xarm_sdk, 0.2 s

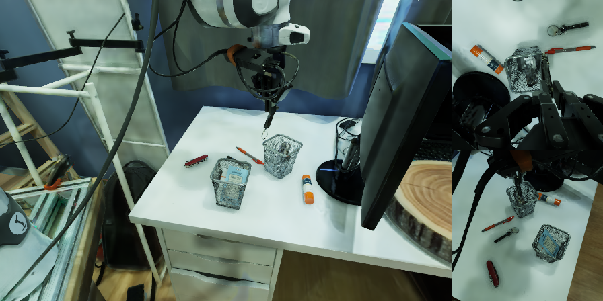R 594 232 232, 13 2 -99, -31 95 -2, 12. Camera 308 -313 500, 23 79 -57, 96 -28 0
arm.set_servo_cartesian([594.4, 231.8, 232.1, -178.7, 7.6, -161.5])
arm.set_gripper_position(116)

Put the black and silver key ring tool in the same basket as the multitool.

arm.set_servo_cartesian([628.8, 205.9, 241.2, -180.1, 17.2, -175.5])
arm.set_gripper_position(0)
